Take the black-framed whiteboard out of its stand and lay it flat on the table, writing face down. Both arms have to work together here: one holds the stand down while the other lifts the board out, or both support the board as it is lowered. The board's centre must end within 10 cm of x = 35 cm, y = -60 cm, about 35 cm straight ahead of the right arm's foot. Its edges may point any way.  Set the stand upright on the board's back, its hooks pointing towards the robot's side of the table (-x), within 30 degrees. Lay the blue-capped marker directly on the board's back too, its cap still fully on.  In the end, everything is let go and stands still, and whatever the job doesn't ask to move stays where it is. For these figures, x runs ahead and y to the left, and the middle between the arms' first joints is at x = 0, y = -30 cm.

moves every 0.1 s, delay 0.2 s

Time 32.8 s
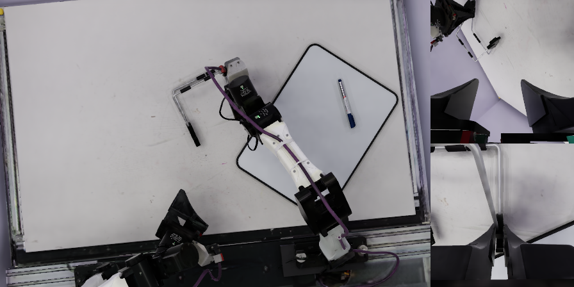C587 R516870298476588540591506542013 L477843231536568564467573440078

R500473498502499502490
R498474499503499503490
R497474500503499503490
R497475500503500503490
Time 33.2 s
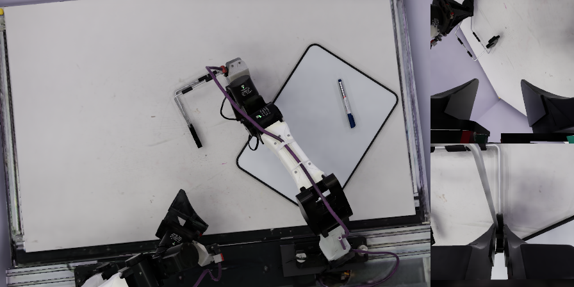C587 R517870297476589539591506542013 L477843231536568564467573440078

R497475500503500503490
R496477500503500503490
R496484500502500503490
R497494499
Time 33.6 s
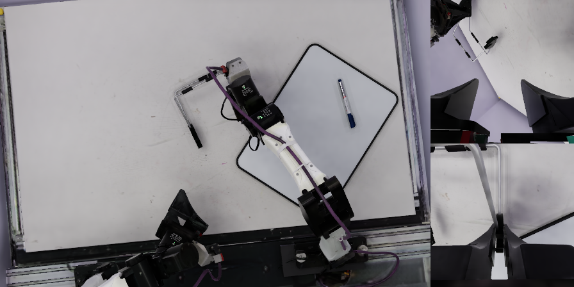C587 R517863298475587542590506542013 L477843231536568564467573440078

R498504497
R499507497
R499507498
R500507499
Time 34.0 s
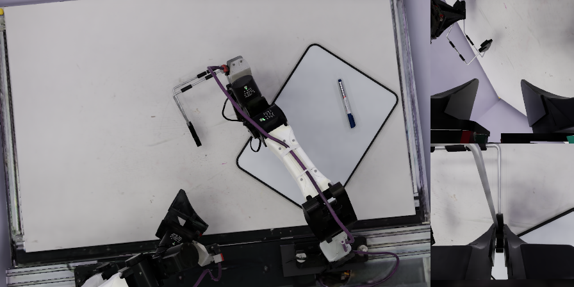C587 R517862298474587543590506542013 L477843231536568564467573440078

R499506499
R499506499
R499506499
R500506499
R500506499
R500506499
R499505499
R500504499
R500502500
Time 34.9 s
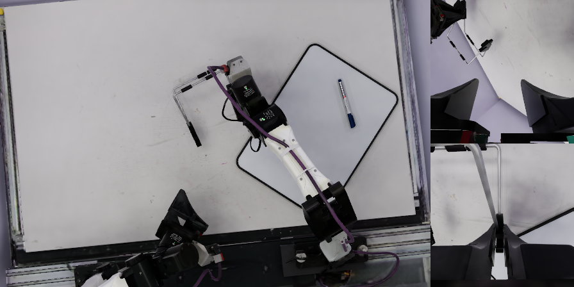C587 R517862298474587542591507542013 L477843231536568564467573440078

hold
hold
R517500491501503500490
R534500482501506500490
R556499471501510500490
